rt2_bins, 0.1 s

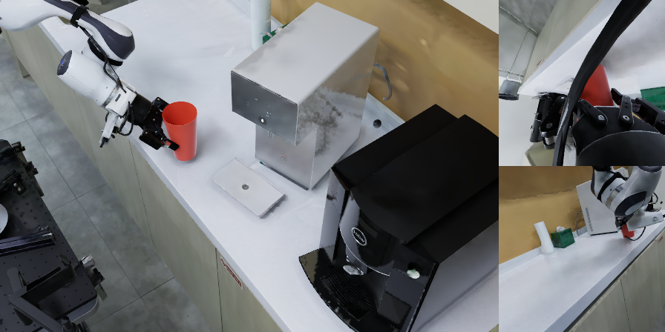R 525 -162 79, 56 -53 -64, 68 73 -1, 71. Camera 79 -1126 1193, 37 53 -76, 82 -57 0

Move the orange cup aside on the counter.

0 139 127 128 128 128 132 103
